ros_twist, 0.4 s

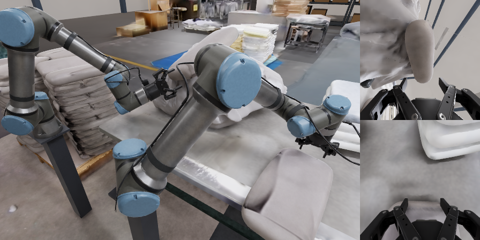R 558 -878 66, 36 -1 -93, -4 -100 -1, 88. L 423 -250 318, 78 -51 35, -23 29 93, 87. Camera -343 -806 685, 68 49 -54, 58 -82 -1

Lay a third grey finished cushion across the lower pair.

right_twist: {linear: {x: 0.000, y: 0.000, z: 0.000}, angular: {x: 0.00, y: 0.00, z: 0.00}}
right_gripper: {position: 0.087}
left_twist: {linear: {x: 0.032, y: -0.021, z: 0.013}, angular: {x: 0.00, y: -0.01, z: 0.00}}
left_gripper: {position: 0.088}
